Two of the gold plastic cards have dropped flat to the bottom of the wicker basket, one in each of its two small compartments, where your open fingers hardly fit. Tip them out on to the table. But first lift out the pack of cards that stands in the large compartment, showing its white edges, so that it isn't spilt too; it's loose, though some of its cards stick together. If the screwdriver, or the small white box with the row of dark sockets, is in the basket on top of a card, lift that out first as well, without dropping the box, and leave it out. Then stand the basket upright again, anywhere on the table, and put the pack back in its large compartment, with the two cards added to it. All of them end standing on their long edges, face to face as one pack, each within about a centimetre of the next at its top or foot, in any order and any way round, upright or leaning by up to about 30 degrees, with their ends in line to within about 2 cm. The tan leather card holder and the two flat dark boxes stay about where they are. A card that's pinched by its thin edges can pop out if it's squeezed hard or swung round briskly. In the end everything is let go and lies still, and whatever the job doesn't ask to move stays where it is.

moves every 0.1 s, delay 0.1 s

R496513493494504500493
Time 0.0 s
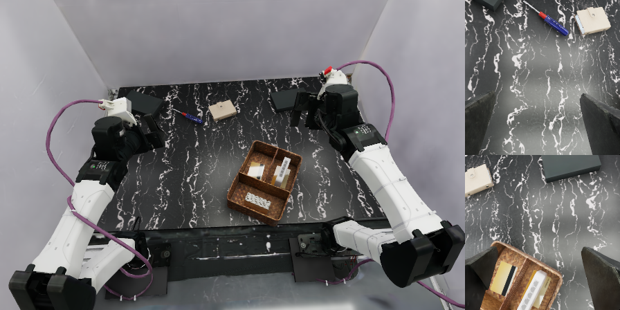C559 R557648376489548587599514505090 L433658363509546588595471506091

R493525486488508500493
R491537480482512500487
R490543477479514500492
R494544476478517499486
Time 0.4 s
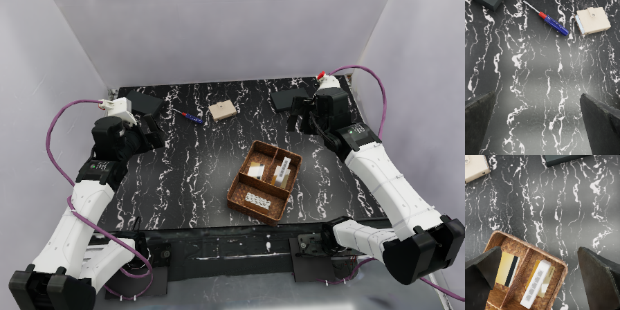C559 R553656372493560580599514499077 L433658363509546588595471506091

R496542475479519499491
R496539475479520499486
R496536475480520499492
R496531478482519499479
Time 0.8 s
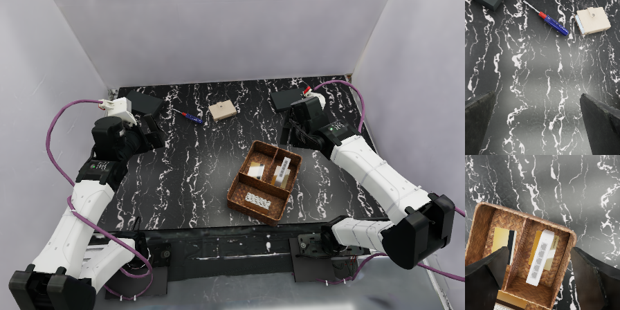C559 R550671364504577563598509483062 L433658363509546588595471506091

R496524481486517500484
R497517485489515500488
R499507490494512500500
R499505493495510499500
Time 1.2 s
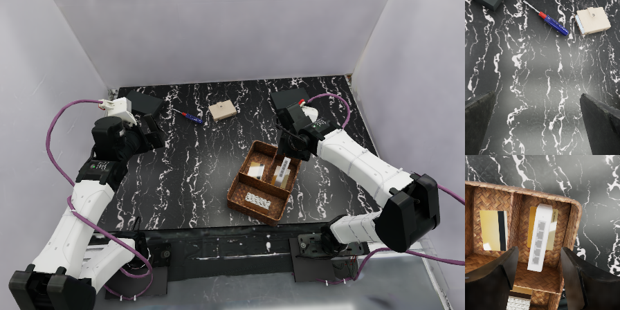C559 R548680359511586549595505470047 L433658363509546588595471506091

R498503494496508499500
R497503495496507498500
R498503495497507498500
R498501496497506498500
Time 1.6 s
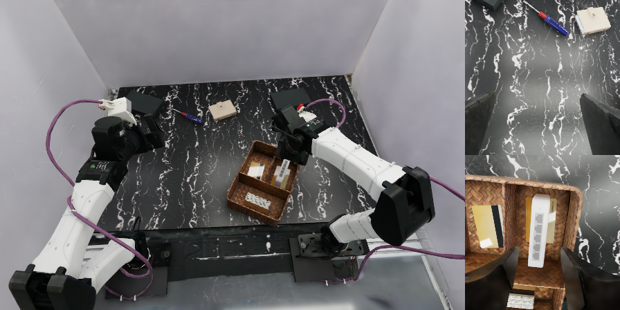C559 R547683357514589543594503465047 L433658363509546588595471506091

R499500496498506498500
R499501497498505498500
R498501496497505498500
R499499498498504499500
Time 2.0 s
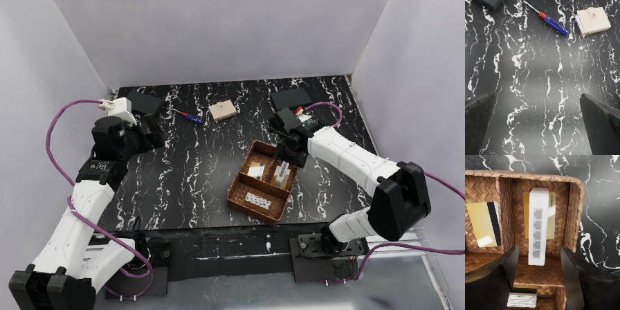C559 R547685355516590540592501461047 L433658363509546588595471506091

R500497499499503499500
R500494500
R499494500
R500494500
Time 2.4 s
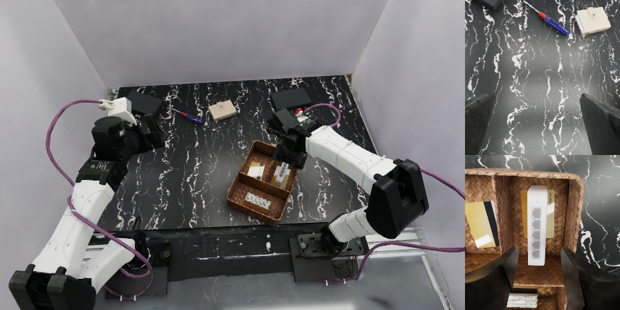C559 R547686355517591538592500460047 L433658363509546588595471506091

R500494500
R500494500
R500496500
R500498500
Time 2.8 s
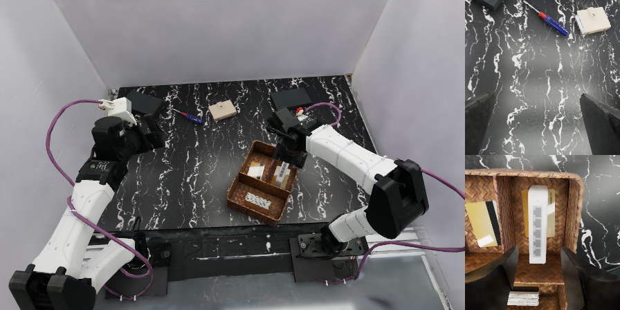C559 R546685355516591538591501459047 L433658363509546588595471506091

hold
hold
R501499501
R501500501
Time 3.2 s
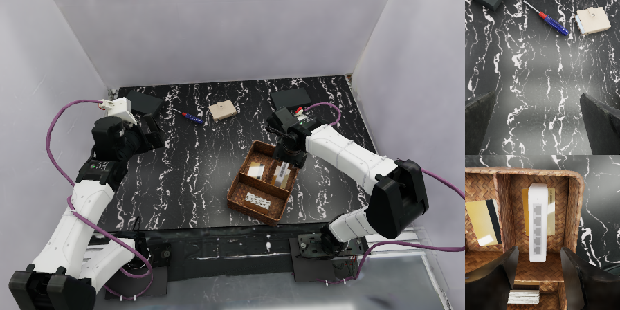C559 R546684355517591538591500459047 L433658363509546588595471506091

hold
hold
hold
R500509503500501500500
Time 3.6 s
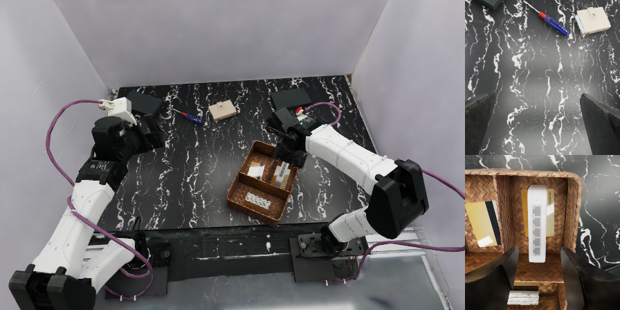C559 R546684355518591538591500459047 L433658363509546588595471506091

R499517505500503500500
R499524504
R500530502
R502532499
R501531499
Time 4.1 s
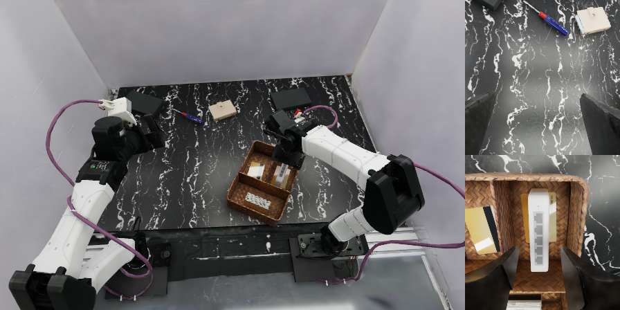C559 R546691356519591537590499457047 L433658363509546588595471506091

R500530501
R500529502
R499527502
R499525503
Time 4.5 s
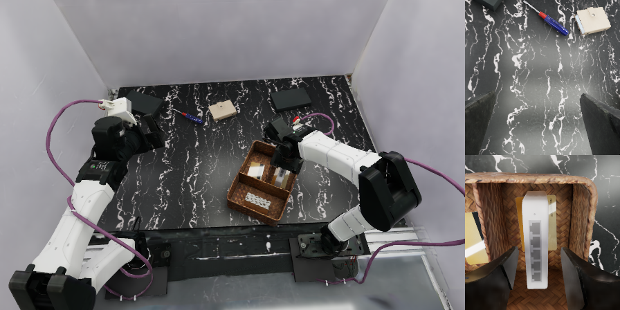C559 R546698356519591537590499457047 L433658363509546588595471506091

R499518502
R500513501
R500508500
R501507498
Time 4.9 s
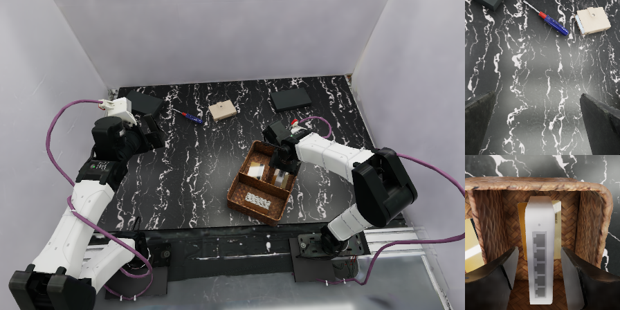C559 R546701357518590538590500457047 L433658363509546588595471506091

R502508497500500499492
R503508496499500499492
R503507496499500499484
R502504498499500500484
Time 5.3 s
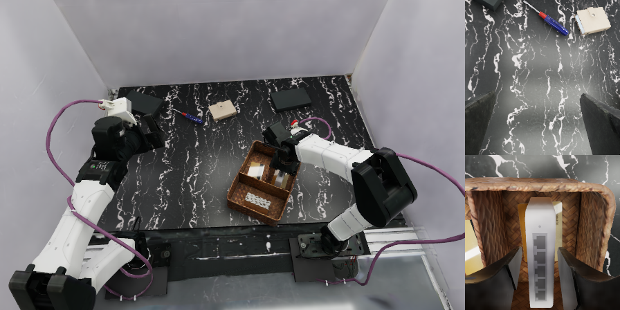C559 R546702356519590538590499457037 L433658363509546588595471506091

R501501499500500500484
R500500500500500500484
R500500500500500500486
R501500499500500500487
